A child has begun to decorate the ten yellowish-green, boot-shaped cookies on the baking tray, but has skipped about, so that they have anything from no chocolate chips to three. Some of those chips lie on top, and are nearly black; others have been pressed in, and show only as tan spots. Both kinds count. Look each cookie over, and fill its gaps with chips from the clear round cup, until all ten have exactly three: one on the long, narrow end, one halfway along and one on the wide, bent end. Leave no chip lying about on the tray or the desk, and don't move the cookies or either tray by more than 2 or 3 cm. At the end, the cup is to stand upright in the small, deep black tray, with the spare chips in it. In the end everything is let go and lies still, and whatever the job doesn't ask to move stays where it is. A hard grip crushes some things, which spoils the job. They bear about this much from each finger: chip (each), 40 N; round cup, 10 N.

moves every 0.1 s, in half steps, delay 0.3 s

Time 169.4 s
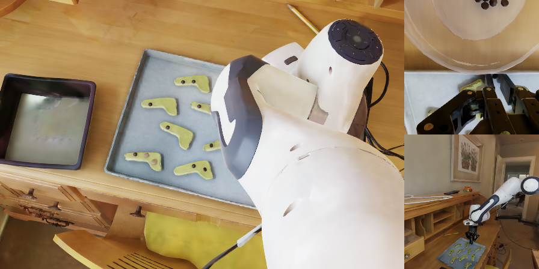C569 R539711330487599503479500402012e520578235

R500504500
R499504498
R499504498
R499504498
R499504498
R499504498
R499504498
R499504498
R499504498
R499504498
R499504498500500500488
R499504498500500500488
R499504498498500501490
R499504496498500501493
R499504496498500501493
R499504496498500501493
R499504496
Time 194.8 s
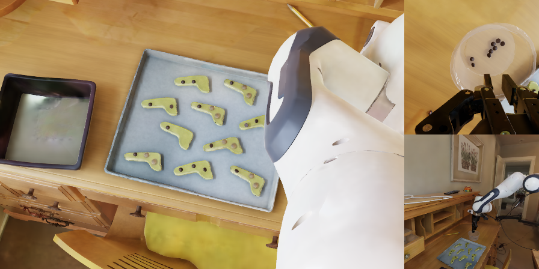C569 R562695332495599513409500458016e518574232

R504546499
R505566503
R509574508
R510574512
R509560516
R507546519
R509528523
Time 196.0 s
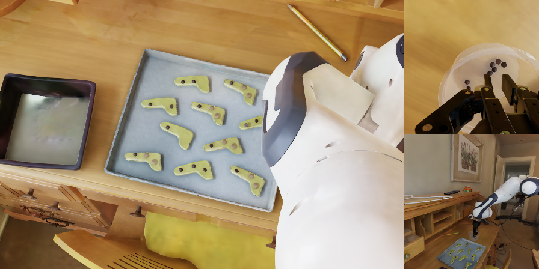C569 R562707329494599510409499459016e519579236

R506512521
R506510515
R507508509
R505502503
hold
R498496499
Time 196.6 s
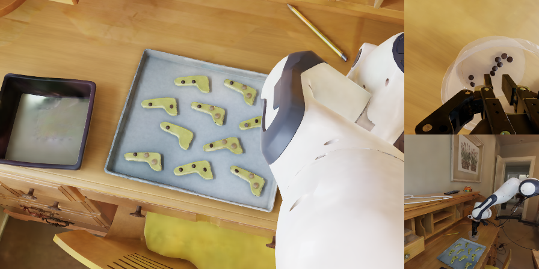C569 R563709332495599513409501458016e520580236

R498496499
R497498497
R497498497
R499498496
R499498496
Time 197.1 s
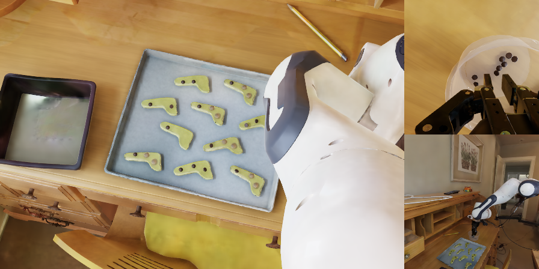C569 R563709333495599513409501458016e521581237

R499498496
R499498496
R499498496
R499498496
R499498496
R499498496
R499498496
R499498496
R497500497
R497504497
R497506497
R497508497
R497510497
R497512497
R498514499
R498514501
R499512502
R499512502
R499512504
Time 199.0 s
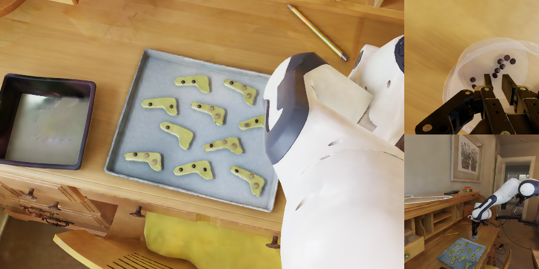C569 R563710332494599512409500458016e521581237

R499512504
R501510504
R502508506
R502504506
R502502506
R501502504
hold
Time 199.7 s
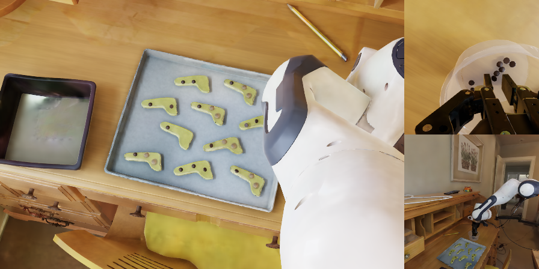C569 R563711332495599512409500458016e521581237

hold
R501502504
R499502504
R499502504501500502484
R499502504501500502484
R499502504500500500487
R501502502498500501495
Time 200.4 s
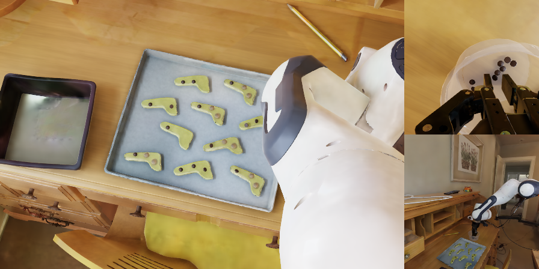C569 R563711332495599513409501458009e521582237

R500502500498500501495
R500502500498500501495
hold
hold
R499502496
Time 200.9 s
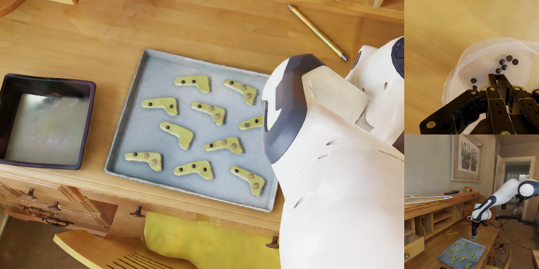C569 R563711333495599513409501458005e521582237

R499502496
R499502496
R498502494
R500484494
R500466492
R500426492
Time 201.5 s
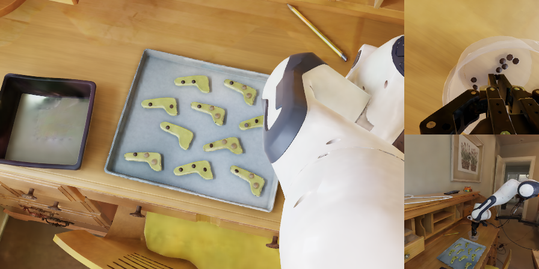C569 R563711333494599513409500458005e521582237

R502388493
R473374493
R445378491499504498495
R392416485499512496495
R352454476499518496495
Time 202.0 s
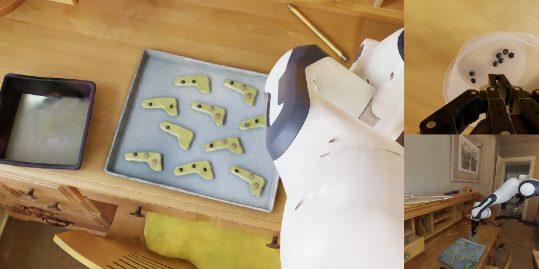C569 R562704334493599513409499458005e519579236

R327484470498522494495
R323496470500526494495
R327500470500528494495
R333498471502528493495
R345502474502526493495
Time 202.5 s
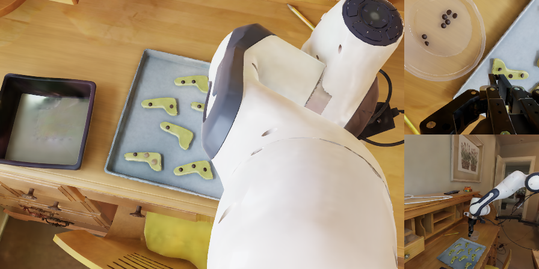C569 R531698336492599512406497466005e507571233

R354506475502526493495
R393516476504518493495
R430526481505512495495
R477528486505508495495
R506528492505508495495
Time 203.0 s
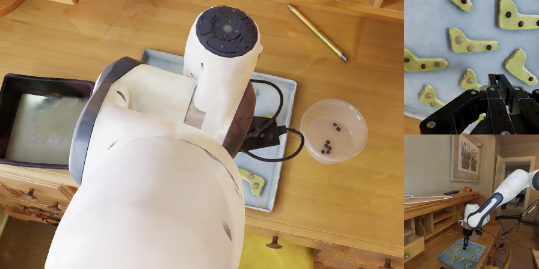C569 R499703334495599511402497478005e495570233

R517514495505506495495
R516500498505504496495
R513490501505504496495
R511484501506504498495
R511482501506504498495
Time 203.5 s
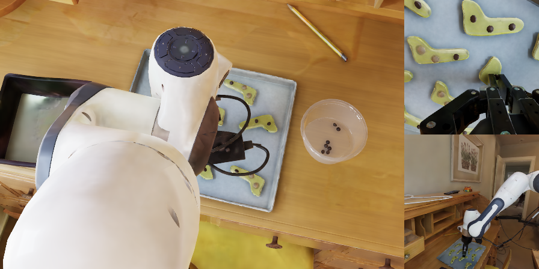C569 R497709332496599511402498480005e491572234

R511482501506504498495
R510484497
R507486494
R504488491
R502492491
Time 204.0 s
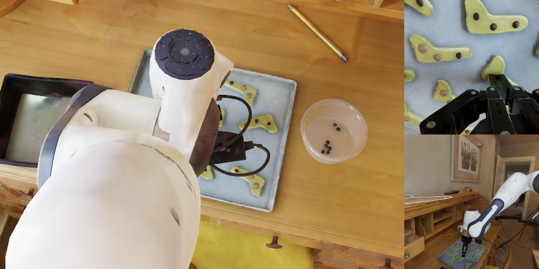C569 R498709334497599513402499481005e491572234

R500494494
R499498496
hold
hold
R499504502
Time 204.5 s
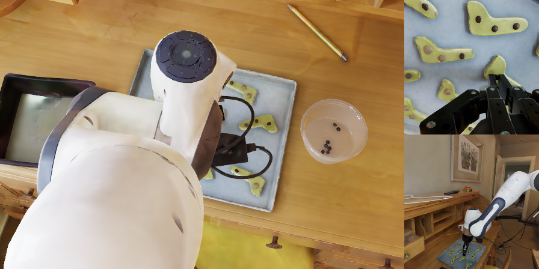C569 R498707332497599514402500482005e491570233

R499502502
R497502503
R499502502
R499502502
R499502502
R497502503
R499502502
R499502502
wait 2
R501508502
R501512504
R501514504
R501516504
R499512504
R499508504
R499506504500500500514
R500504506500500500511
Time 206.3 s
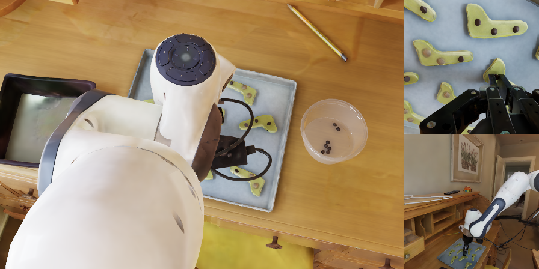C569 R498709332497599514402500481005e492571234

R502488506500500500511
R502472506
R524454504
R550438500500504500500
R596434493498510499500
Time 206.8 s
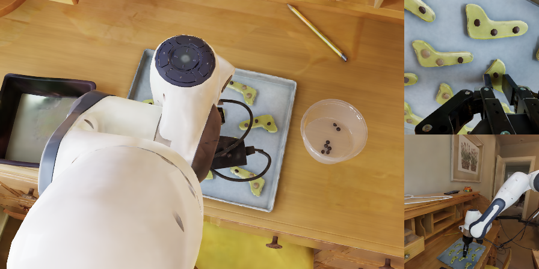C569 R498708333497599514402500481016e493570233

R635434484496514499500
R659442481494516500500
R669450481494516502500
R668458483496516501500
R662462485497516503500
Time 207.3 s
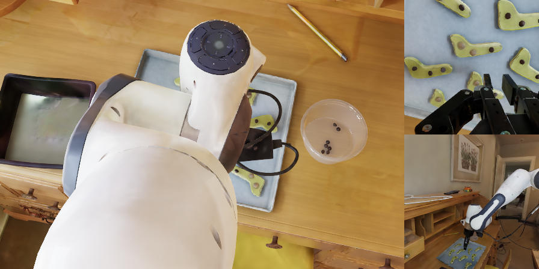C569 R515700334499599516401501490016e497568231

R657466488497516503500
R654468491497514505500
R634480497497510505500
R615494502497504505500
R573516506
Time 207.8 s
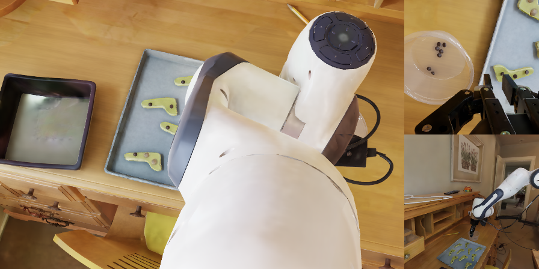C569 R548693330502599515400502504016e507567230

R536532510
R510528512499494504500
R495518512499494504500
R493506512501494504500
R493498510
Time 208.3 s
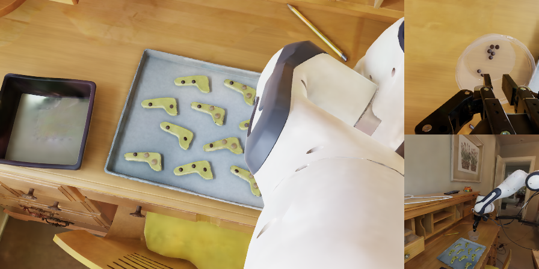C569 R564694329502599514400501508016e513570231

R493496510
R492496509
R493498506
R495500504
R496502501
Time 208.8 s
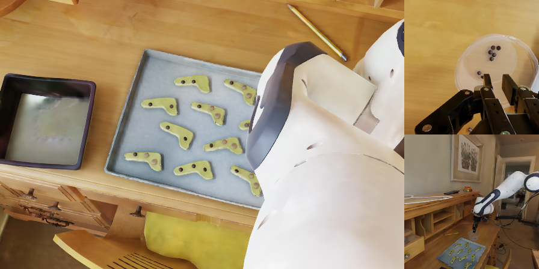C569 R564695330502599515400501506016e514571232

hold
hold
hold
R503498497
R503498497
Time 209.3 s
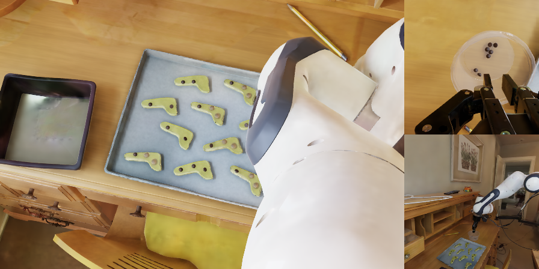C569 R563695331500599515400499505016e514572232

R503498497
hold
hold
hold
hold
R500512500498504501500
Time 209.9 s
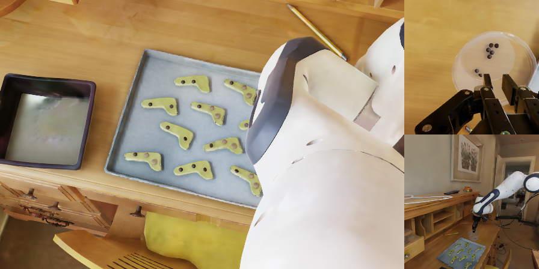C569 R564695331500599514400500505016e514572233

R500524500
R501546502500512500500
R503566503499518498500
R504568507501516498500
R507564510501514496500
R508548512503510497500
R508534512503508497500
R508518512503506497500
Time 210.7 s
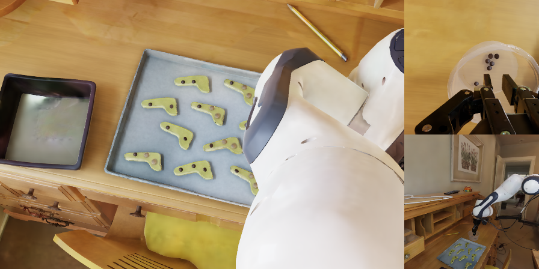C569 R563706329500599512401499510016e514576235

R506508513503506497500
R505502511503506497500
R505502511503506497500
R505502509503504497500
R504504507503504497500
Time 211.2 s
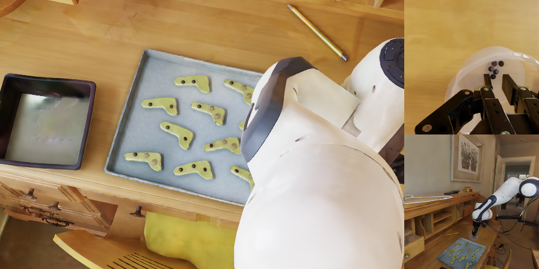C569 R563709330501599512401499511016e514579237

R504504505
R501504504
hold
hold
hold
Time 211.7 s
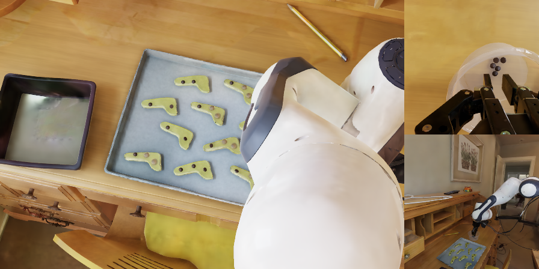C569 R564709331502599513401500513016e514579238

hold
hold
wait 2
R499502498
R499504498
R499506498
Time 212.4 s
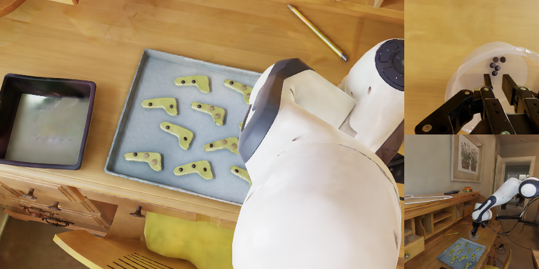C569 R564709331502599513401501513016e514579238

R501508498
R501510498
R502512499
R502512499
R502512499
R504508499
R504506499
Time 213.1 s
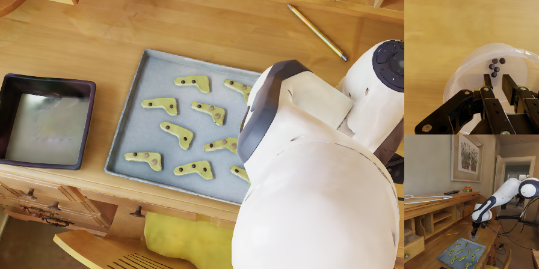C569 R563710331503599513401501513016e514580238

R504504501
R502502501
hold
hold
hold
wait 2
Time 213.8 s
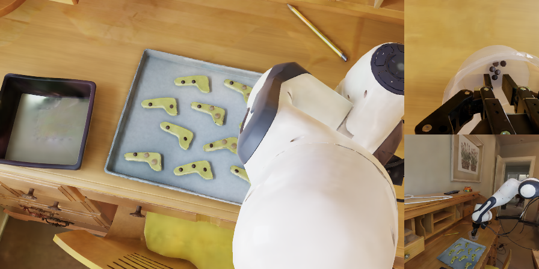C569 R564711331502599513401501513016e514580238

hold
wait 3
R499502498501500502483
R499500498501500502483
R499502498501500502486
R499502498500500500493
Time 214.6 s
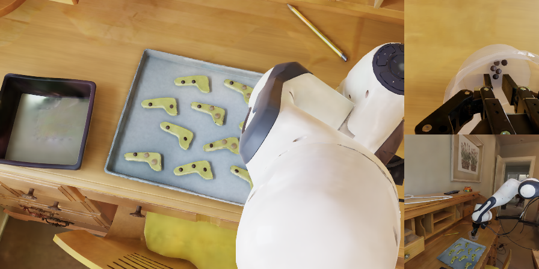C569 R564711331502599514401500513010e514580238

R498502499500500500493
R498502499500500500493
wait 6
R499482498
R499464498
R498424499
R496386499
R462378496
R429384491
R378424487494504500493
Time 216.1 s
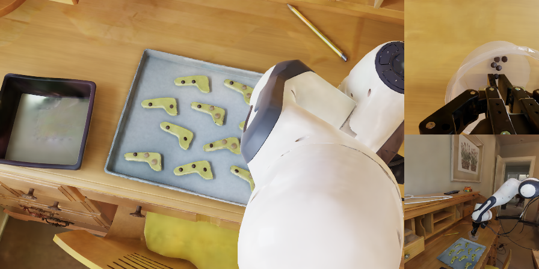C569 R564705333502599516401500513006e512577237

R339460484493508498493
R320488481493510498493
R316500482495510495493
R325502486496512495493
R332502488498512494493
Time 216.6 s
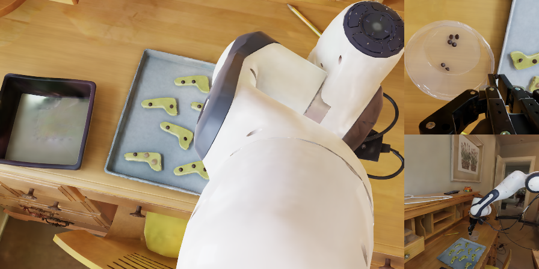C569 R542696336500599515401498514006e504571233

R341506489498512494493
R348510492498510494493
R390522492498508494493
R428534496500508494493
R476538496500506494493
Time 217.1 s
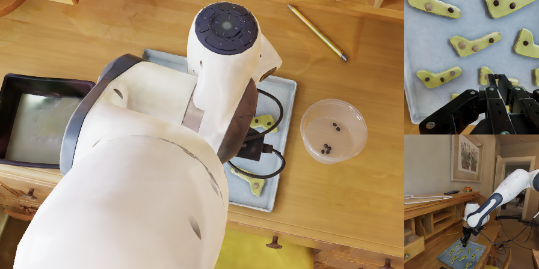C569 R505700337500599514402497518006e491570233

R506538498500506494493
R516522499500504494493
R515506502501504496493
R512494505
R510486505
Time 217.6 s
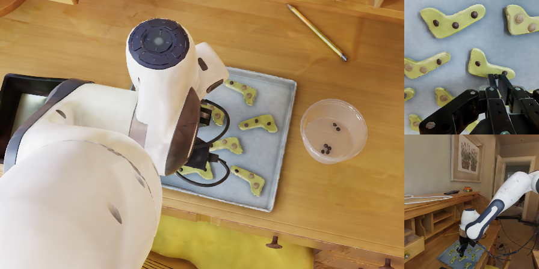C569 R494708336501599513402499519006e484573234

R510486505
R510486505
R509486504
R507488502
R504492499
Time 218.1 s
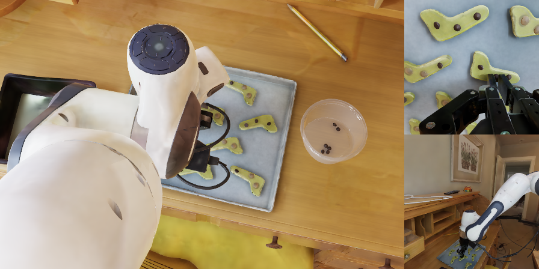C569 R495709336502599513402499520006e484574235

R499494498
R499496496
R498498494
R498500494
R498500494
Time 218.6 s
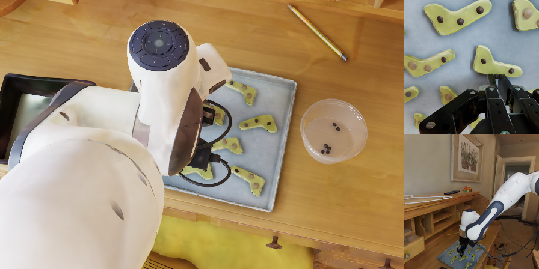C569 R496707337503599514402500521006e484573235

R498500494
R498500494
R499500496
hold
hold
hold
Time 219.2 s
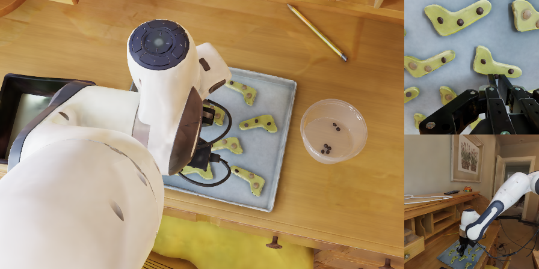C569 R496707337503599514402500521006e484573235

R499504498
R500510500
R500512500
R500514500
R501514502
R499512502
R499512504500500500514
R499512504500500500505
R499496504
R499480504
R525460501500496500500
R552442500498494501500
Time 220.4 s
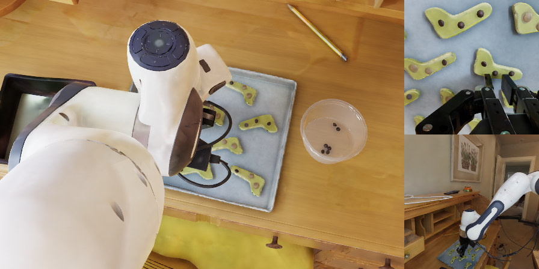C569 R496708336503599513402500521011e485573234

R598434493494484502505
R635436486493474504505
R662446485490466507500
R672454484490462507500
R668462489490460507500
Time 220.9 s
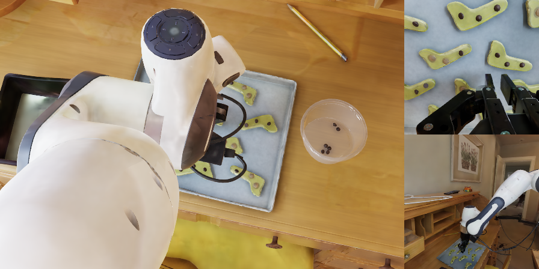C569 R506701335503599511401501517016e489570233

R659466494490458507500
R653472498489458505500
R654476502489458505500
R640492508493468504500
R627506514497478503500
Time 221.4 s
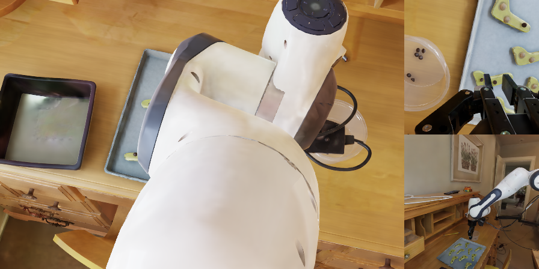C569 R540693329499600503400499496016e503569232

R585526519501486502500
R548540522501490502500
R517536524501492504500
R503524526503492503500
R501512525503494503500
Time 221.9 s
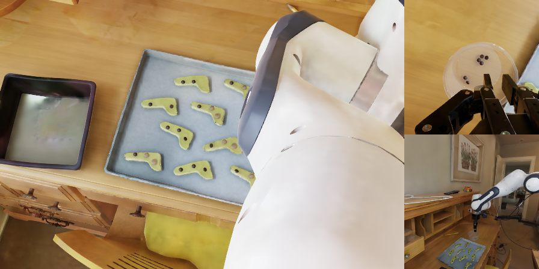C569 R562692327498600498401498485016e512572233

R503504524505494503500
R504502522505494503500
R504502520503494503500
R504504515
R503504512
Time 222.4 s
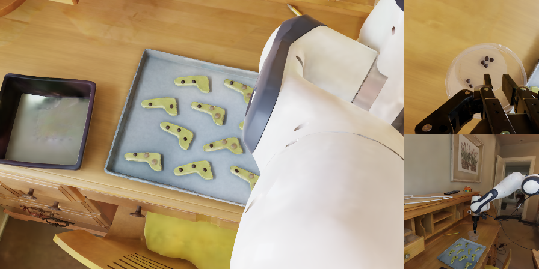C569 R562695328498600498402498483016e514575235

R502504506
R499502502
R496500501
R496498499
R496498499
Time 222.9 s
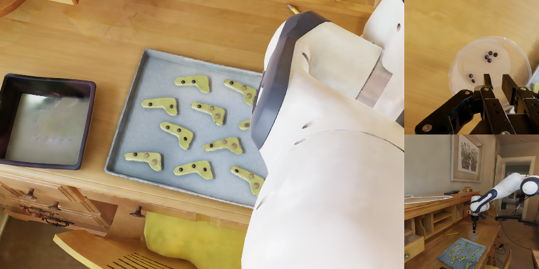C569 R563696330497600499402497481016e515577236

hold
hold
hold
hold
hold
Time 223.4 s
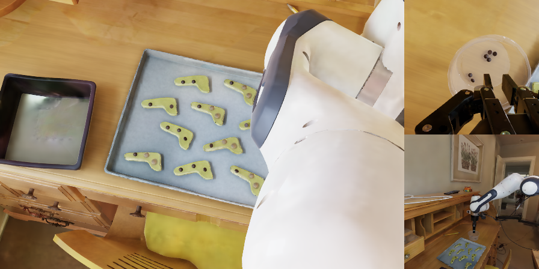C569 R562696330497600499402496481016e515578236

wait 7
R499510498
R499522498
R499546498
R499568498
R501574502
R502572506
R503556510
R505540511
R506524513506502498500
R506514515506502498500
